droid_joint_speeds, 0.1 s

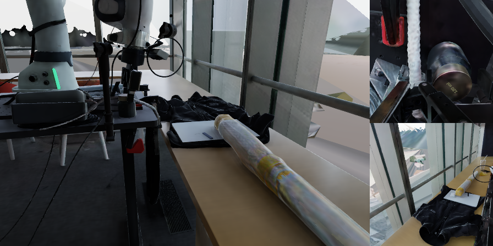R joints 4 8 -38 -162 -8 162 142, 252 -210 168, -17 -5 -98, 19 -98 2, 60. Camera 243 -1041 357, 23 92 -32, 97 -24 1

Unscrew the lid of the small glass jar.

[-0.26, -0.08, 0.32, -0.15, 1.05, 0.29, -0.74, 0.31]
